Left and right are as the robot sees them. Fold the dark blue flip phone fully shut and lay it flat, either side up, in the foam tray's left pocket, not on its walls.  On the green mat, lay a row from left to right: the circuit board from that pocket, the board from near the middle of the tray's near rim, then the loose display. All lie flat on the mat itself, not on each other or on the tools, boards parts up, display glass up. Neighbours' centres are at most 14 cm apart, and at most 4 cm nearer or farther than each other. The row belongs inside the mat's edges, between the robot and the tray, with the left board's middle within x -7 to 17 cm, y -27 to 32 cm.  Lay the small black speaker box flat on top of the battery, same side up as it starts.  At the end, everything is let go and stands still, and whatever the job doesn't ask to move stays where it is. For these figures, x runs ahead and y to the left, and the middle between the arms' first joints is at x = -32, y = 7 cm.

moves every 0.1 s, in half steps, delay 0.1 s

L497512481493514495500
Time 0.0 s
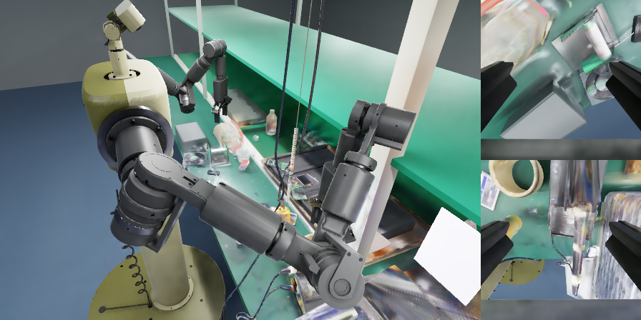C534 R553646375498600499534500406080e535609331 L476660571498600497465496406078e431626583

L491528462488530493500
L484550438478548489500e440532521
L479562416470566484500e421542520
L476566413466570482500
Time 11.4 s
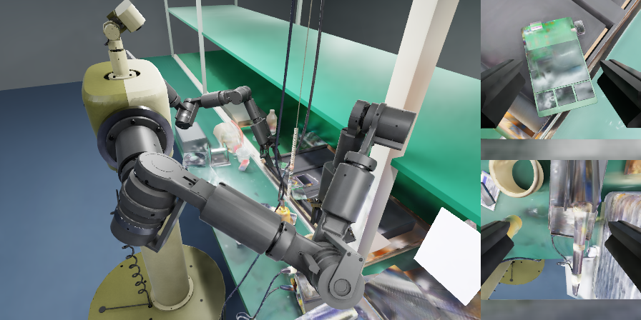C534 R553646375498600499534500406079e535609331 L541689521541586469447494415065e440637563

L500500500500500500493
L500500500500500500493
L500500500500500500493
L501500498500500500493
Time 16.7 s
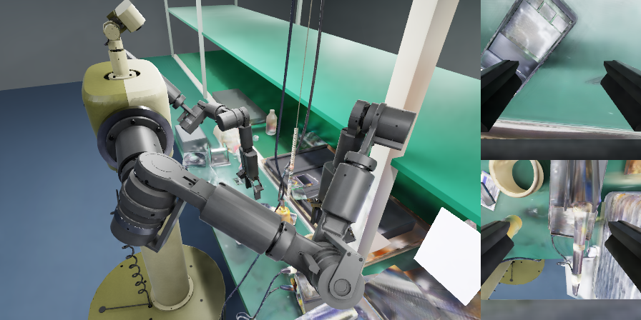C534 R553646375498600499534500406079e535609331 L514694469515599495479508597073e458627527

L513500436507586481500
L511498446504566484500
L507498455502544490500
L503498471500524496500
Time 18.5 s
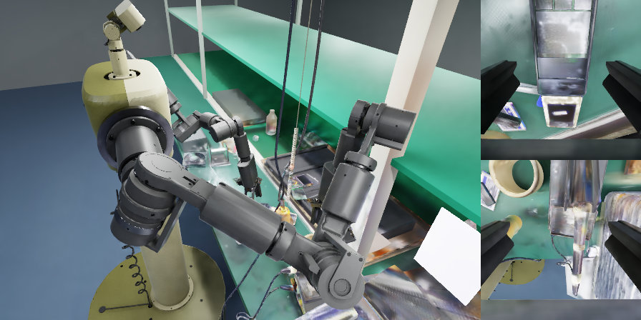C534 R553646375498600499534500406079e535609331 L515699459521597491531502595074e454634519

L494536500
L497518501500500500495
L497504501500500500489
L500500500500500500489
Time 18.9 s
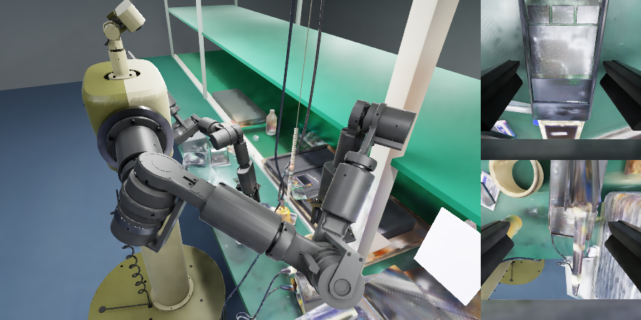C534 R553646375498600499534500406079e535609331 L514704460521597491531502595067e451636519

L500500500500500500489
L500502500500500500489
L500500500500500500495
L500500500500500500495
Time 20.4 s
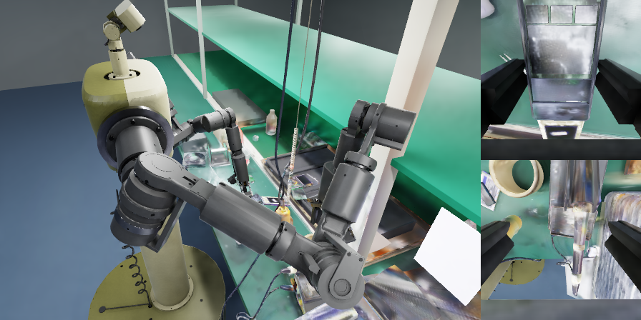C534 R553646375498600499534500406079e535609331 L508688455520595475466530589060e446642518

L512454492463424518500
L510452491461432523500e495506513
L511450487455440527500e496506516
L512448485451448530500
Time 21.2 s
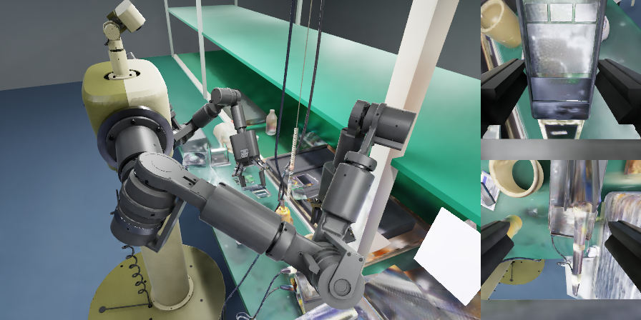C534 R553646375498600499534500406079e535609331 L513666450522571433404528498060e439648521

L506474479442476526500
L503488475441486524500e453534522
L500500474442494520500e457530539
L495510513464496514500
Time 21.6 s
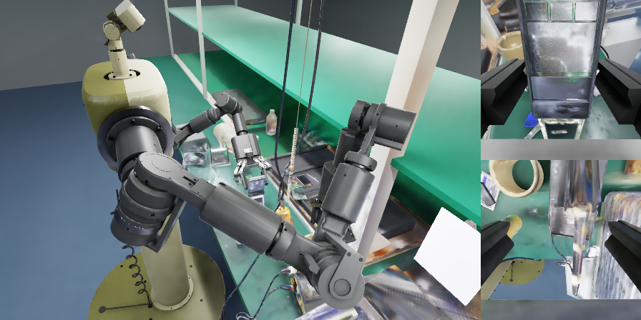C534 R553646375498600499534500406079e535609331 L514663444521539410402505479060e431654525

L489514545484496509500
L487518564499498504500e482508572
L484522573509500504500e490500589
L486526568526500506500
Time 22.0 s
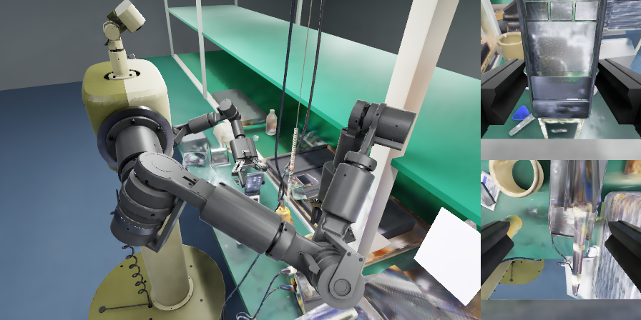C534 R553646375498600499534500406079e535609331 L511666456521536409403499477061e428656535

L490526558540500507500
L491534550548500508500
L494540543551502507500e549460539
L495552541548502508500e546460531
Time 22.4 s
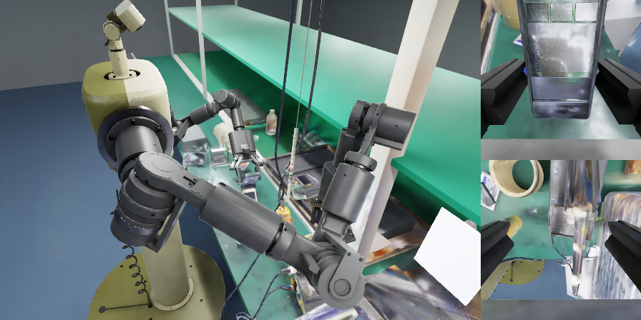C534 R553646375498600499534500406079e535609331 L509674467517565426403500478061e433651544

L494564543546500508500
L493574540530500506500
L493580540512500503500
L493568527
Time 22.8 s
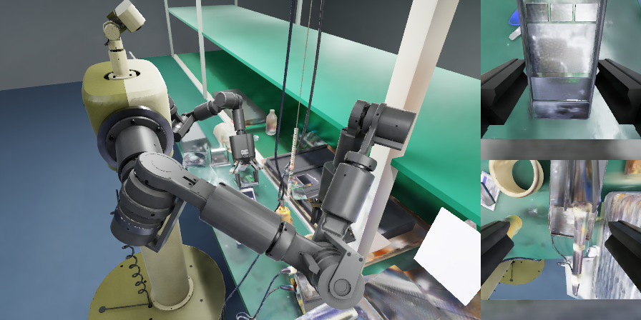C534 R553646375498600499534500406079e535609331 L507689476513581444402501478061e437648547

L497554512
L500544500502502501500
L501536492e500500500
L501530492504502501500
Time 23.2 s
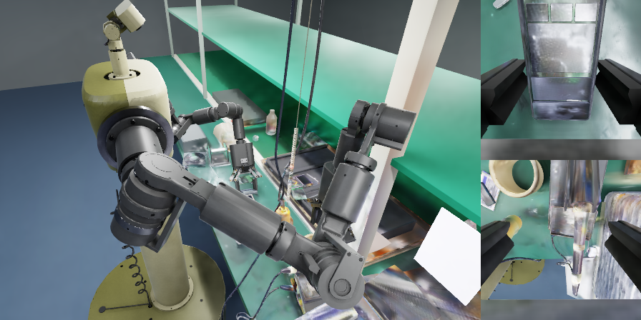C534 R553646375498600499534500406079e535609331 L507699476513582444402500478061e434650547

L500528494507502503500
L503516497517500505500
L500506500526500506500
L502500501525502503500
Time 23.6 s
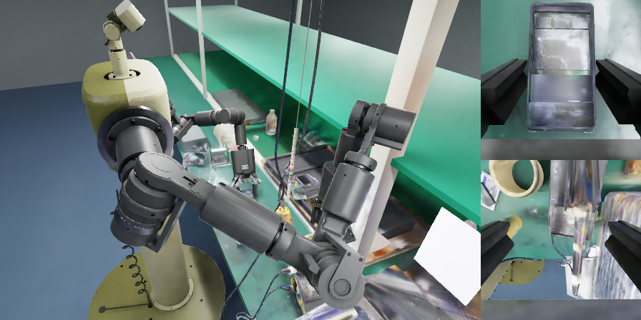C534 R553646375498600499534500406079e535609331 L507704475509588454402500479060e438648544

L502502501522502504500
L503500499512500503500
hold
hold
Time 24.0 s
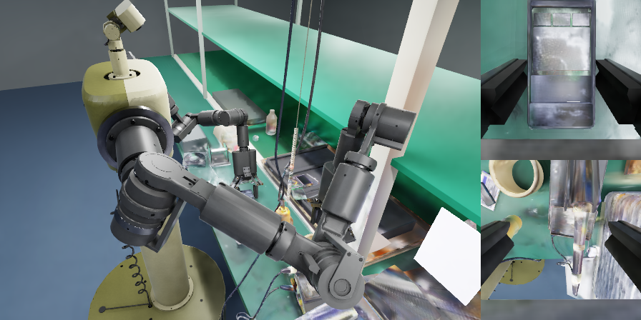C534 R553646375498600499534500406079e535609331 L507704475507592463402500480060e443644541

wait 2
L501480503
L502458505
L507424514500498500500
L512398520501496498500
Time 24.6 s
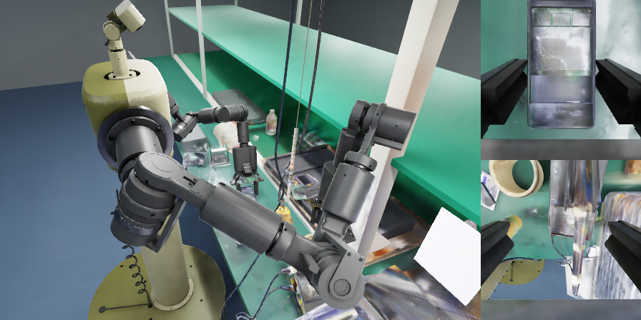C534 R553646375498600499534500406079e535609331 L508695477507593463402499478060e445642542

L536408538499472497500
L557426557499448497500e515472532
L567460563500436496500e503488531
L573488566499430493500
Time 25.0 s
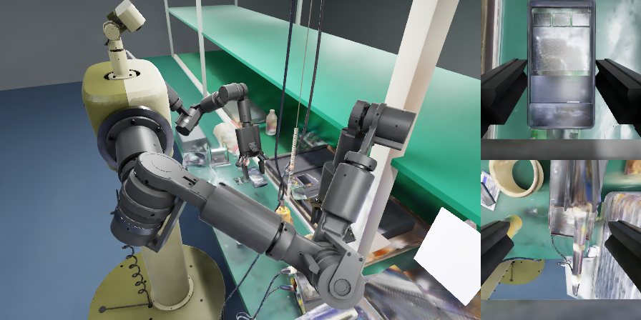C534 R553646375498600499534500406079e535609331 L519678488522592468416501446060e449637545

L569498564498426495500
L567500565500426496500
L567500563500426496500e506498491
L565500563498426495500e513488490
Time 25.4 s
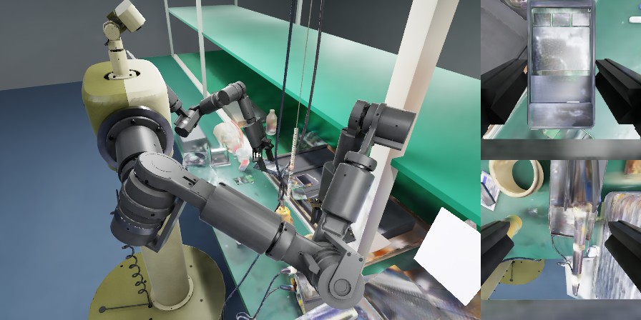C534 R553646375498600499534500406079e535609331 L533679502538591484461501408060e449638543

L567498563500428496500
L569498564500426496500
L572502567500426496500
L574504568500428496500e545440479
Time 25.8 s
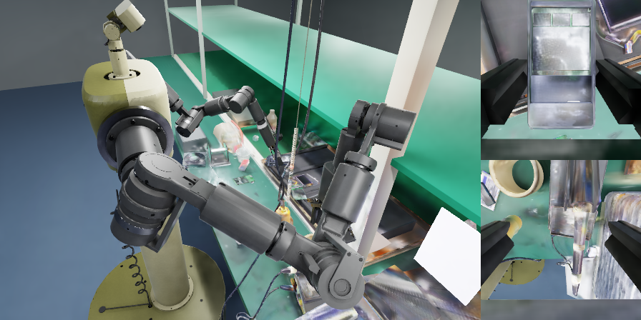C534 R553646375498600499534500406079e535609331 L548680517543590509518501402060e453633538

L550524542500458496500e531454504
L528540517501488498500
L509538506
L502524501
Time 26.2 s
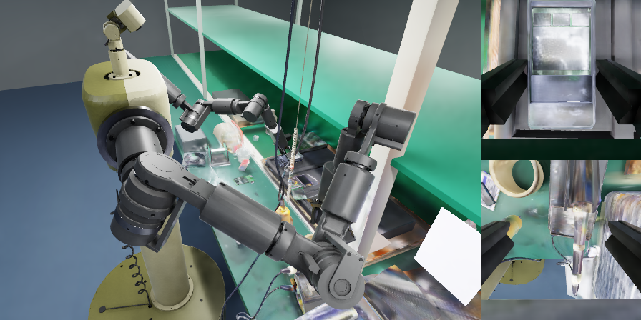C534 R553646375498600499534500406079e535609331 L555687523542589517538500408060e457627536

L500512500e500496515
Le502492516
hold
hold
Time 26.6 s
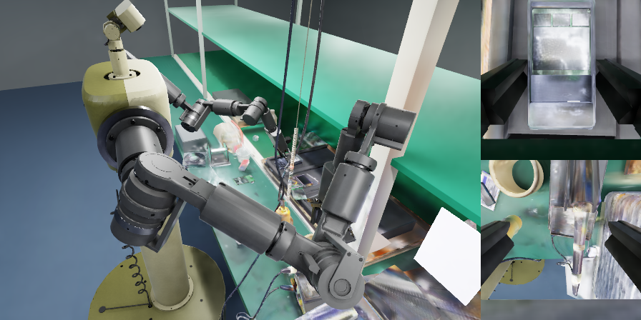C534 R553646375498600499534500406079e535609331 L555688523542589517539500408060e457627537

hold
L500498500500500500516
L500498500502500501516
L500498500500500500513
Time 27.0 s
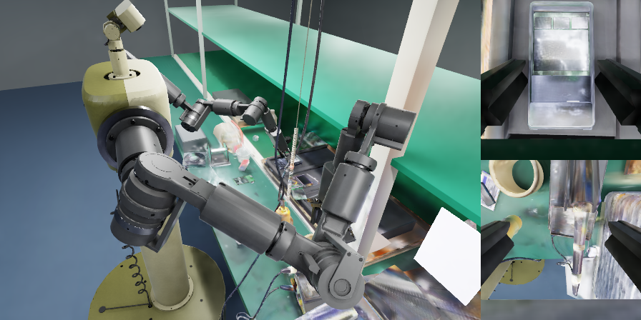C534 R553646375498600499534500406079e535609331 L556688523542589517538500408071e457627537

L500498500500500500505
L499476497501502498500
L500452494501506498500e510478519
L503456456498534495500e499492534
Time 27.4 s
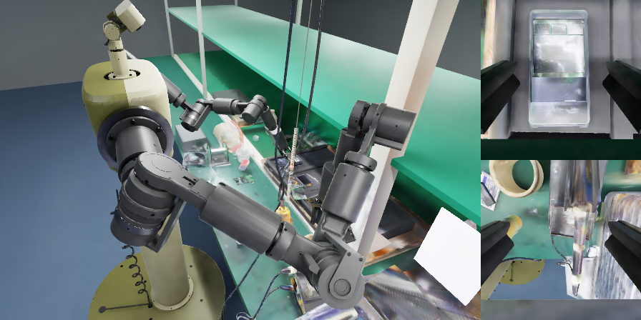C534 R553646375498600499534500406079e535609331 L556683522544589516536499407074e457627540

L504464420496560490500
L502486408494566487500
L502502408493568486500
L499506409493570486500
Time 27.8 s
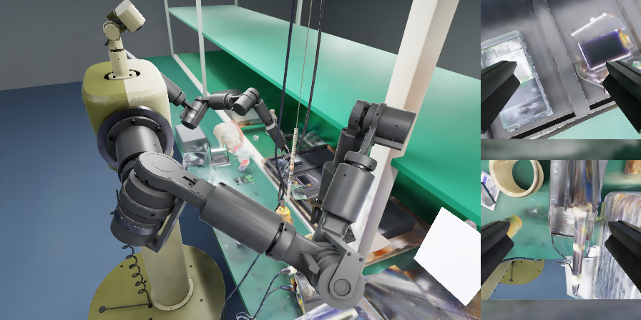C534 R553646375498600499534500406079e535609331 L557678503553584489486495401074e455628547

L499508409493570486500
L501506410493570486500e501496503
L501504410493568486500e516482487
L503502406492566488500
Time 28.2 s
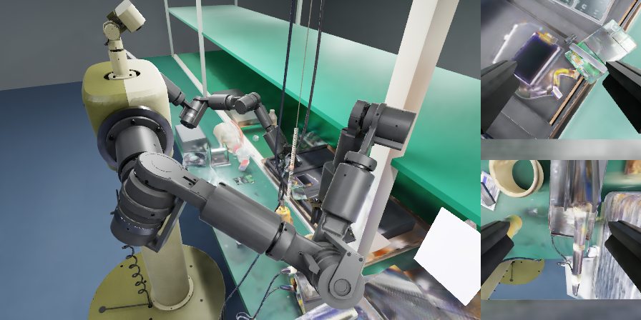C534 R553646375498600499534500406079e535609331 L557680483546577456434497425074e455626548

L502500404491566490500
L502496425492548493500
L501494444493532495500
L500498472498516499500
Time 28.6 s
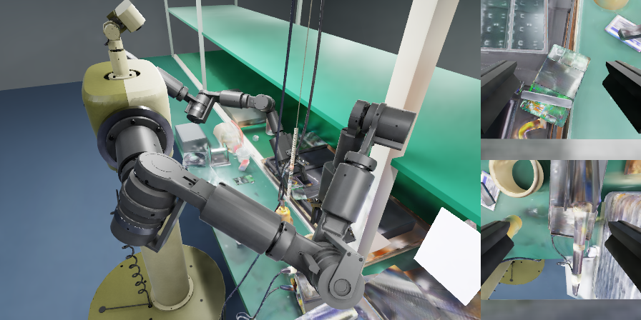C534 R553646375498600499534500406079e535609331 L557681467530572438410500457074e462617541

L500494489
hold
hold
hold
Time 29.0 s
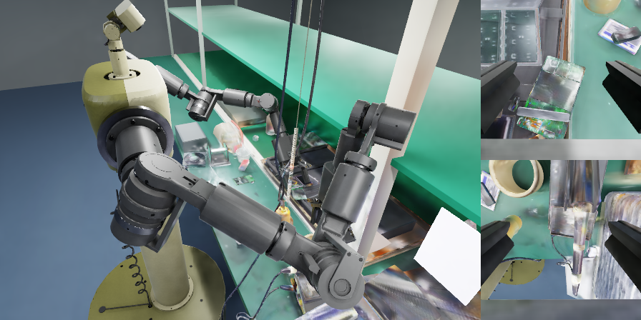C534 R553646375498600499534500406079e535609331 L557680466529572437409500458074e464613536

L504512495
L509524488
L507530488498498499495
L504532489499498497495e505492483
L502528494500500500495
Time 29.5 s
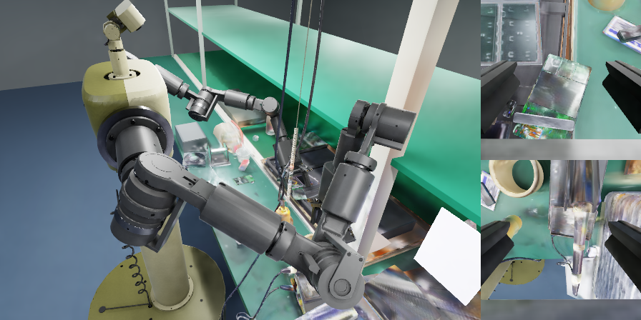C534 R553646375498600499534500406079e535609331 L558686464530572437410500457071e465612533

L501516498500500500494e505486483
L501502496500498500493e500500496
L497502501500500500493
L499500502500500500493
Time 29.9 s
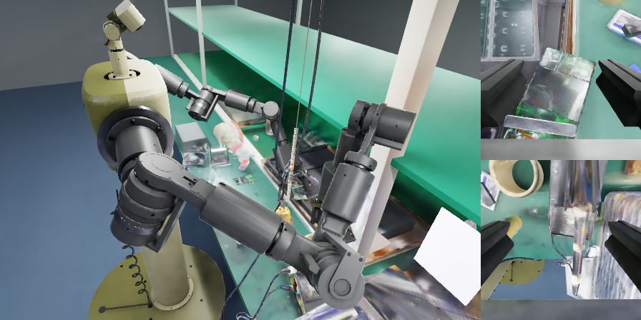C534 R553646375498600499534500406079e535609331 L559688464530572437410501457062e465610532

L500502500500500500493e502494490
L501500498500500500493e502494490
L500498500499500502493e502496490
L500500500500500500495
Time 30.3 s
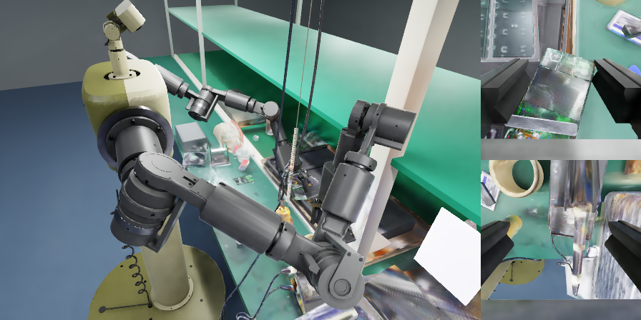C534 R553646375498600499534500406079e535609331 L559688463530571437410500457058e465610532

L499500497500500500495
L499502502500502500507e502492494
hold
hold
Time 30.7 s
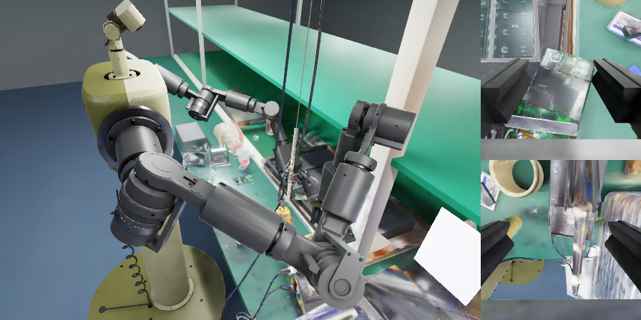C534 R553646375498600499534500406079e535609331 L559688463530571437410500457058e466610531

hold
hold
hold
hold
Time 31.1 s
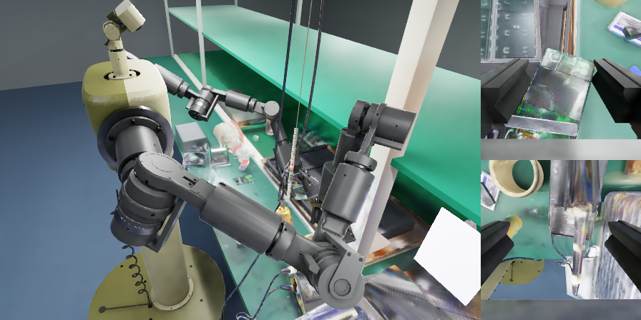C534 R553646375498600499534500406079e535609331 L559688464530571437410500457058e465610531

hold
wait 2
L498482499
L496464499
L477464510500484500500
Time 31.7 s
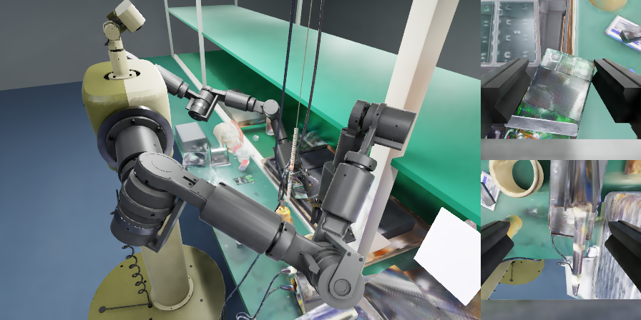C534 R553646375498600499534500406079e535609331 L559684463530571437410500457058e463615537

L460464520500468500500
L441488530503460499500e426596595
L442506537503454499500
L447510535503454497500
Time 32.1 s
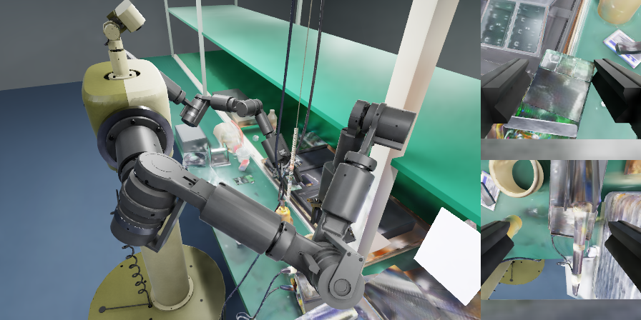C534 R553646375498600499534500406079e535609331 L549679468548571448428498431058e451631549

L450508534503456497500e428596471
L451504532503456499500e426598438
L449504531500452500500
L449504531500452500500
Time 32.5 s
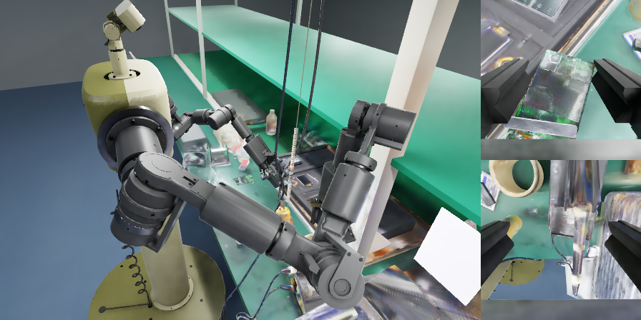C534 R553646375498600499534500406079e535609331 L539680476563571469456500410058e436649543

L450506529502454501500e437556410
L449512531502454501500e430552401
L444520532500452500500
L450558528500466500500
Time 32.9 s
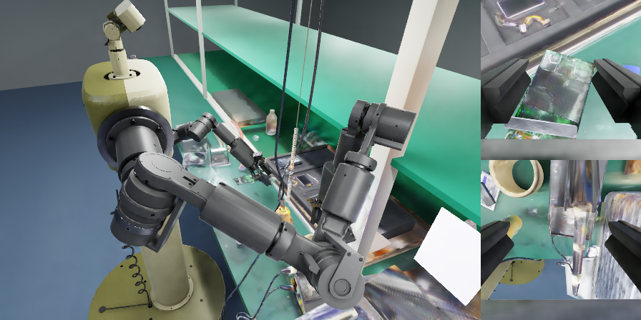C534 R553646375498600499534500406079e535609331 L527682483570572494492500400057e422660528

L457594522500478500500
L470592516500490500500e416528479
L480578507e427520477
L488554504
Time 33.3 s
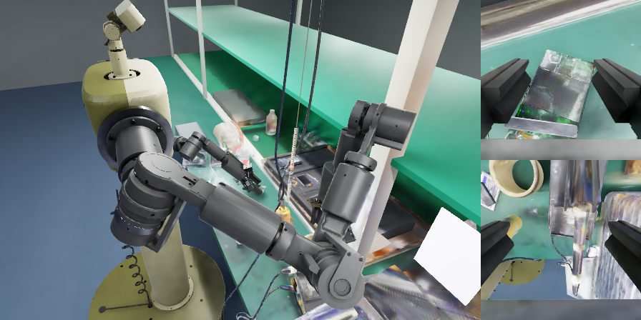C534 R553646375498600499534500406079e535609331 L521701486570572500501500400057e409665524

L497530501
L499514502e486502486
Le490502483
hold
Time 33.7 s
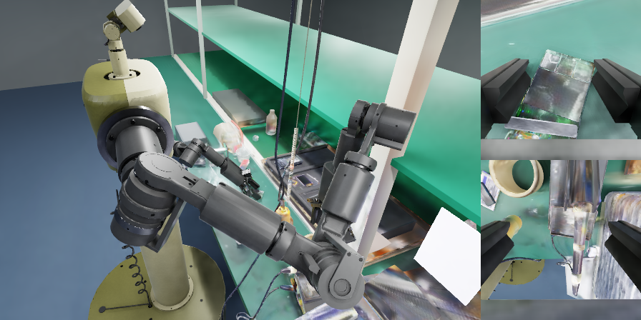C534 R553646375498600499534500406079e535609331 L520705487570572501501499400057e404666522

hold
hold
L500498500500500500516
L500500500500500500516
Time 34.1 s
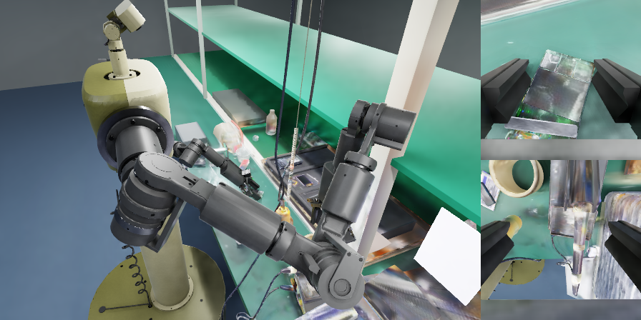C534 R553646375498600499534500406079e535609331 L520705487570572501501499400060e403666521

L500500500500500500513
L500496500e490500477
L500474500e495498470
L501452498
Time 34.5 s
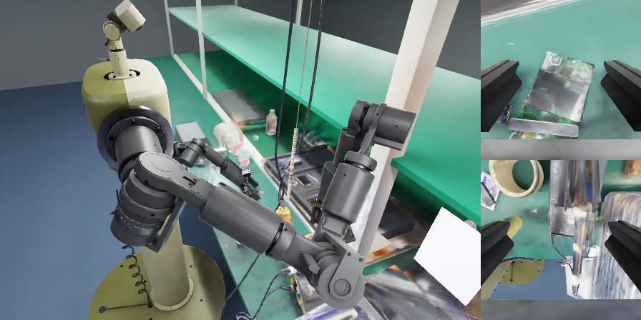C534 R553646375498600499534500406079e535609331 L520703487570572500501499400071e404666519

L511416500500504500500
L519386501500510500500
L564414502498534499500
L606454504500558500500
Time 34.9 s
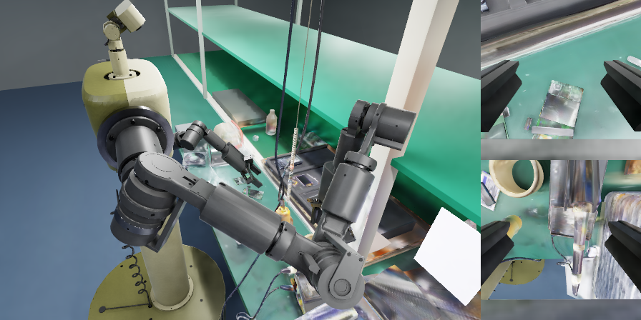C534 R553646375498600499534500406079e535609331 L526685487568572491487500401071e416661523

L621476509498566499500e625434646
L624492508498568499500e623406650
L626494514498566499500
L625490511496564500500
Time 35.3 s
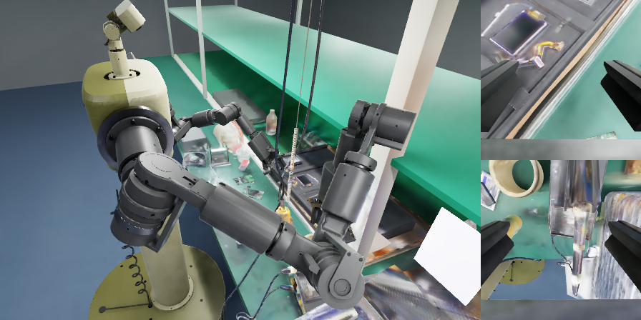C534 R553646375498600499534500406079e535609331 L552685488554573458438501422071e441643543

L594486507496546500500
L568482501496532500500e594354469
L536488497497514501500
L510488496
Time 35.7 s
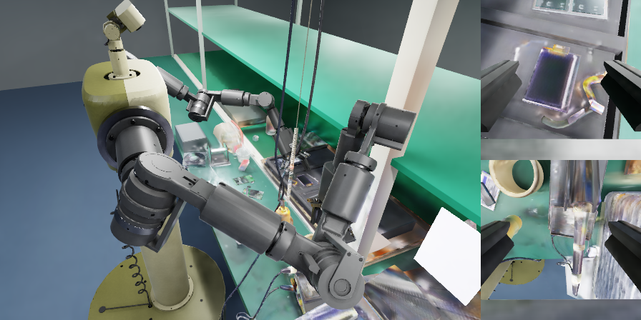C534 R553646375498600499534500406079e535609331 L568682490542572444420501440071e460618545

hold
hold
hold
hold
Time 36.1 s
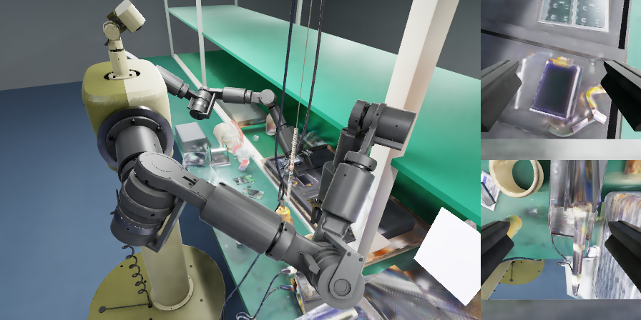C534 R553646375498600499534500406079e535609331 L568682489542572444420500440071e462616544

L505512493495502496496
L510524487492504493500
L507532488491502494495
L506534490493500497500
L505524493496500499495
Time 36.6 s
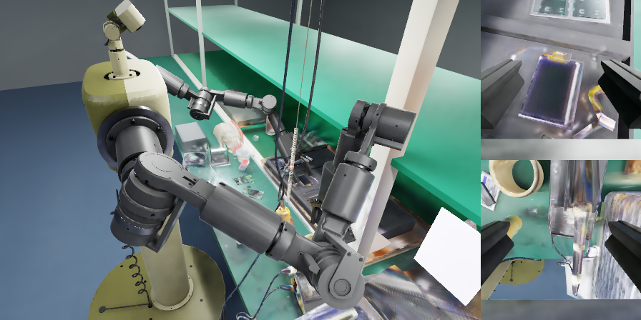C534 R553646375498600499534500406079e535609331 L569689487543567439419500442067e463614541

L501512496500500500495
L503504499499500502495
L501500498500500500495
L500500500500500500495
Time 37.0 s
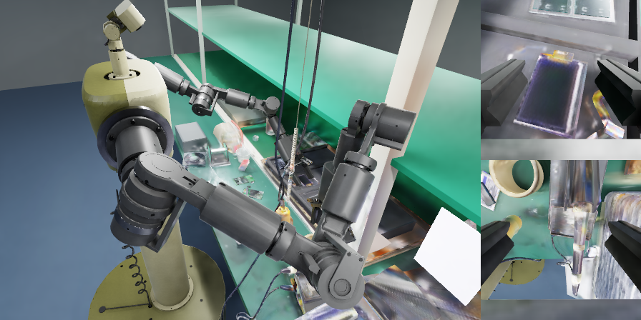C534 R553646375498600499534500406079e535609331 L569690486543566439419500442062e465610538

L502500501500500500495
L502500501500500500495
L500500500500500500495
L500500500500500500495
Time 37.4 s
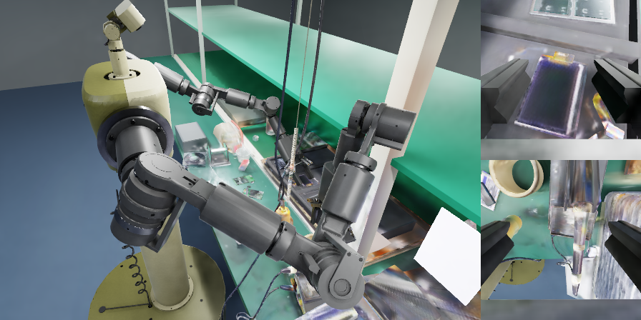C534 R553646375498600499534500406079e535609331 L569690486544566439419500442056e465610538

L499502502500500500495
L500502500500502500495
L500500500500502500495
L500502500500500500495
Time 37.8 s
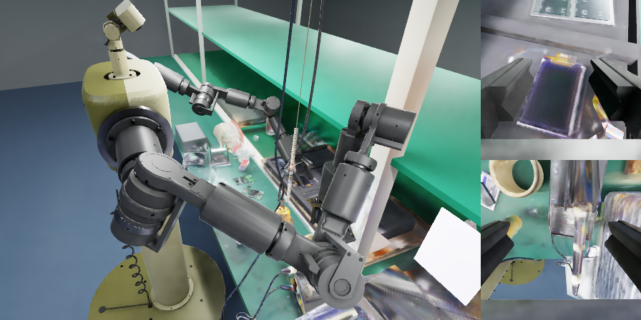C534 R553646375498600499534500406079e535609331 L569689486544566439419500442052e465609538

L500502500500500500495
L499502502500500500495
L499486502500500500508
L498472499
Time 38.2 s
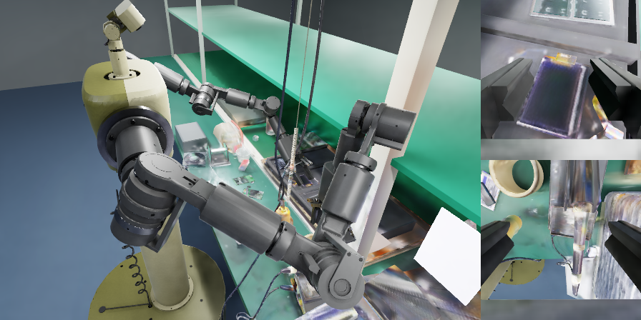C534 R553646375498600499534500406079e535609331 L569689486544566439419500442052e464611540

L494462500
L491454501e464566563
L488480504e483524538
L495498502
